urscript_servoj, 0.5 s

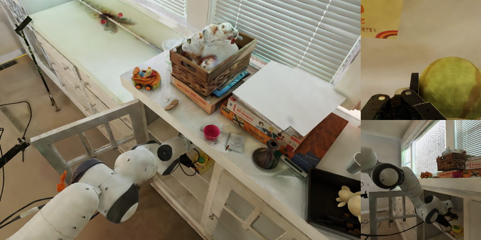R joints -8 77 6 -68 3 200 -10, 874 -62 50, 82 -4 -58, 6 100 1, 62. Camera 204 -373 1081, 54 34 -77, 53 -85 0
servoj([-0.1371, 1.3521, 0.1118, -1.1891, 0.0457, 3.4955, -0.1671])
rq_move(75)

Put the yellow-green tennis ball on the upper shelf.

servoj([-0.1308, 1.4911, 0.0988, -0.9841, 0.0520, 3.4477, -0.1650])
rq_move(190)
